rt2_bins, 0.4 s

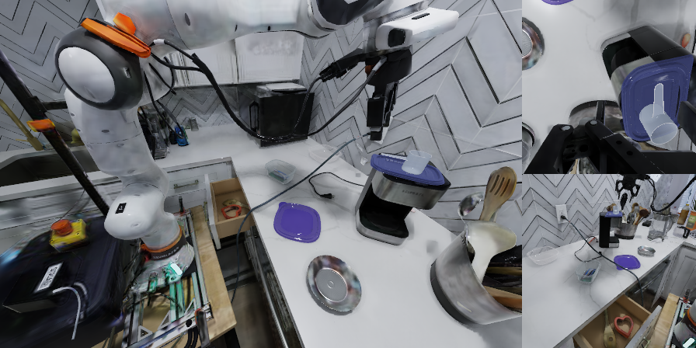R 583 -256 365, 23 -13 -97, 91 39 16, 70. Camera 157 -478 515, 35 74 -57, 90 -44 -2

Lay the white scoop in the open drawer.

0 147 110 131 129 121 116 51
